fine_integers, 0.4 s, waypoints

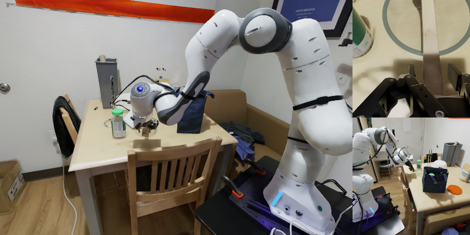R 634 226 83, 47 -33 -82, -57 -82 0, 50. Camera -55 644 537, 67 -62 -42, -66 -75 7
63444,22626,8288,27028,-8495,8552,4995

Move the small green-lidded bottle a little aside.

62833,23154,13528,26962,-9164,8354,4971
